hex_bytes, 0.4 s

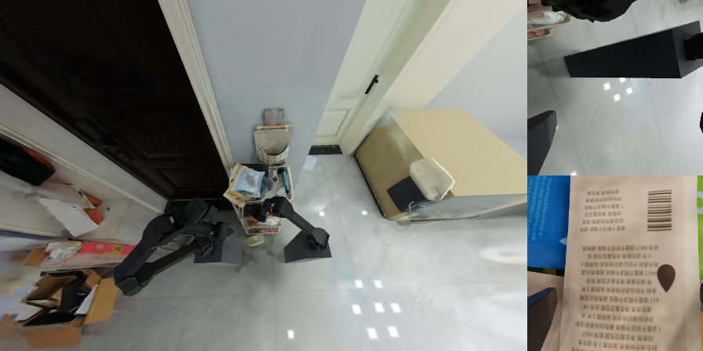R -60 1056 373, -18 82 54, 98 15 9, 86. L -164 642 136, 60 79 10, 79 -57 -25, 86. Camera 1094, 0 85 53, 100 0 0

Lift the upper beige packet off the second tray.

7F17F9849800800800000800800800800800800000
